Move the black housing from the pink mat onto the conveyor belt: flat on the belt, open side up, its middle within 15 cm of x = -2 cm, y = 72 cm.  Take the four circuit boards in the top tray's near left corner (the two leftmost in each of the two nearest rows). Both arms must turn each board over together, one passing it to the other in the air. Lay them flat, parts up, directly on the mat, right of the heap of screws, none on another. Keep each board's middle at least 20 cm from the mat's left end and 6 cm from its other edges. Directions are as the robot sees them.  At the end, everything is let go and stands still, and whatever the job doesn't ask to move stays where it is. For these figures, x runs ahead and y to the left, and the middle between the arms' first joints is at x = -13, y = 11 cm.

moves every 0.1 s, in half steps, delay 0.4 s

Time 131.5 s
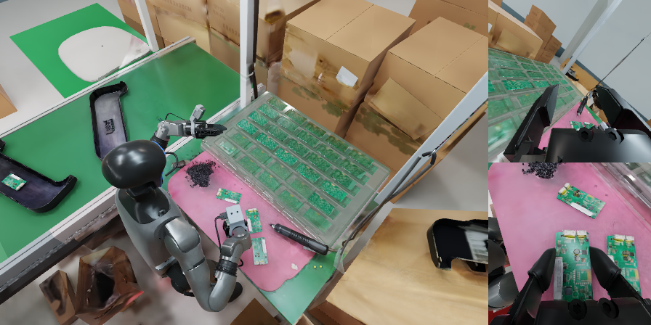C557 R488747347476569569595503531047e479712277 L483689408599491486484441421057e410716396

R512502496 L498504506
R511502493 L499502504
R510500495 L499502504
R512500496
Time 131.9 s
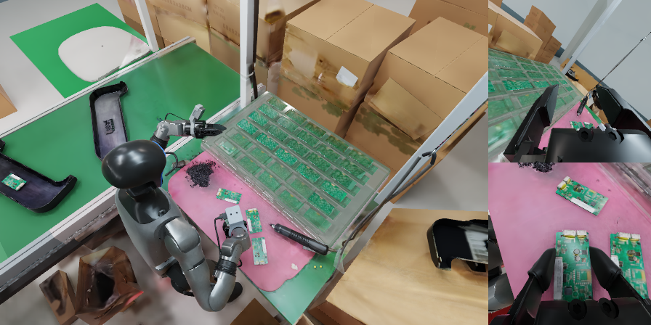C557 R488749348476569568595503530047e479713277 L483689408599490486483441421057e410716396

R507500498
R504500499
hold
hold
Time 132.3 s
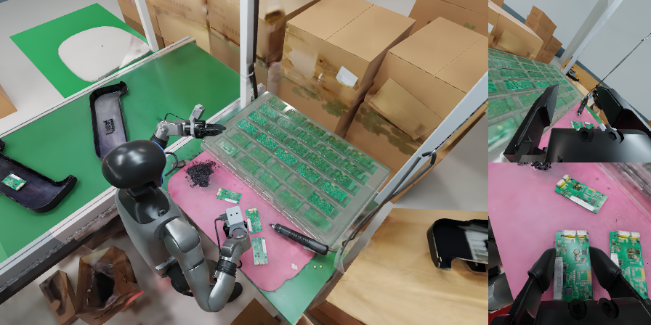C557 R489749347477569568596502530047e478713277 L483689409599491487484441421057e410716396

hold
R500500500500500500518
R500500500500500500518
R500500500500500500513
hold
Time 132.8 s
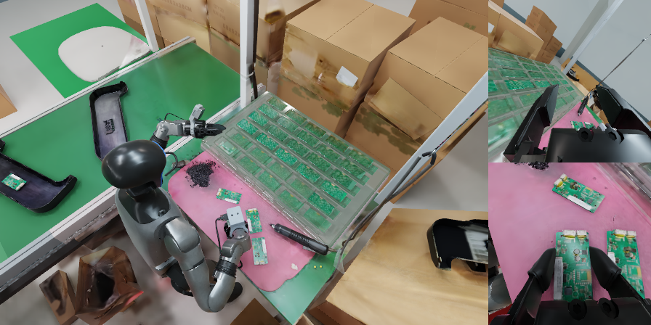C557 R489749347478569569596501529047e478713277 L482689409599491487484441421057e410716396

hold
hold
hold
hold
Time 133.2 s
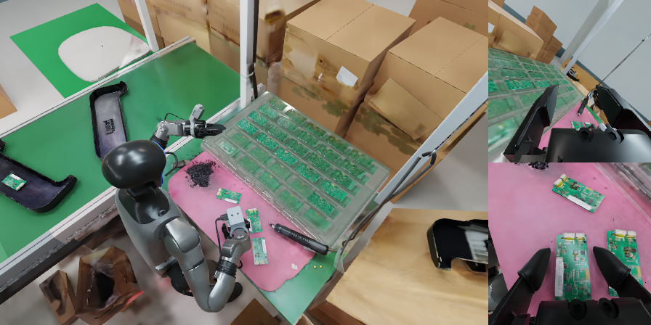C557 R489749347478569569596501529063e479713277 L482689409599491487484441421057e410716396

hold
R500458500
R500414500
R496382501
R494378498
R494424494
R494470492496502505500
R496500492496502505500
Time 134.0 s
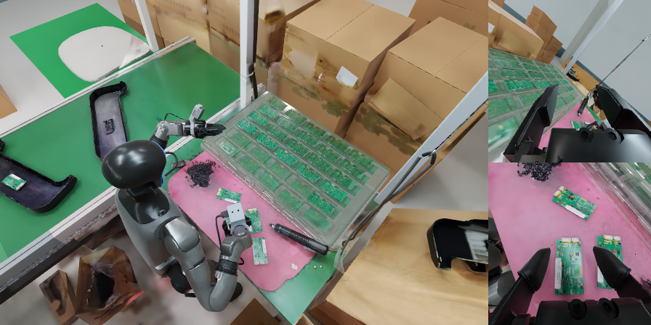C557 R491737348480569569596499529063e482711278 L482689409599491487484441421057e410716396

hold
hold
hold
hold
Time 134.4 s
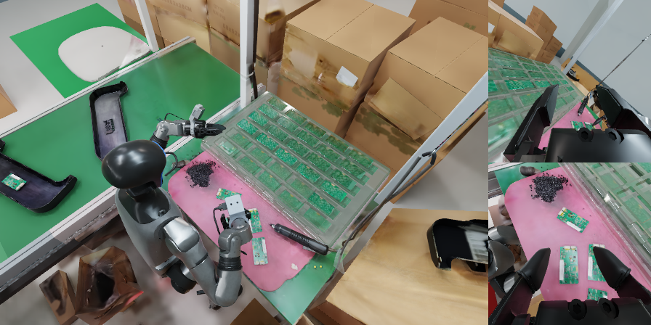C557 R490727347479569569596500528063e487708280 L482689409599491487484441421057e410716396

hold
hold
hold
hold
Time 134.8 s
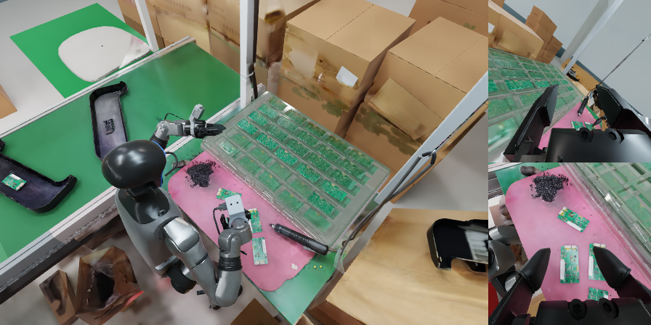C557 R490727347479569569596501529063e487708280 L482689409599491487484441421057e410716396

hold
hold
hold
hold
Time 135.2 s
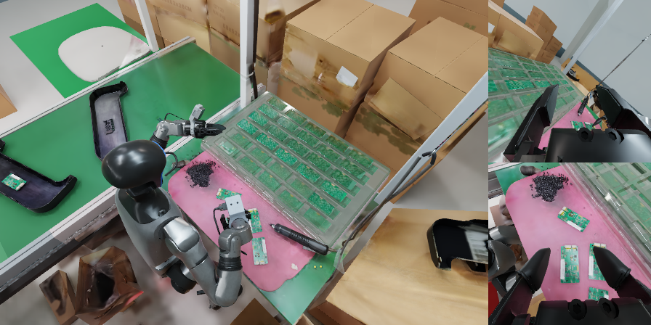C557 R490728347479570569596501528063e487708280 L482689409599491487484441421057e410716396

hold
hold
hold
hold
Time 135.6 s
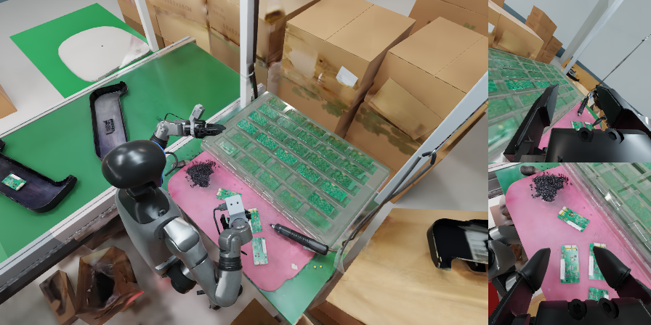C557 R490728347479570569596501528063e487708280 L482689409599491487484441421057e410716396

done
